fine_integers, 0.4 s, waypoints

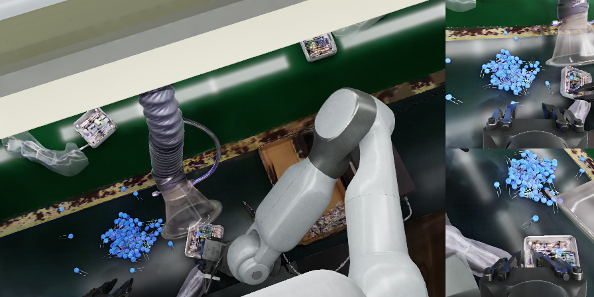R 233 36 37, 20 37 -91, 87 -49 0, 21. L 230 220 122, 38 -43 -82, -31 -89 33, 44. Camera 126 2 1327, 27 -10 -96, -34 -94 0
23324,3584,3680,-24711,-14530,-5457,2083,22953,22033,12154,26430,-3181,6290,4435

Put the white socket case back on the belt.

23357,4066,2538,-24702,-14533,-5441,0,22935,22006,12141,26438,-3186,6296,4520
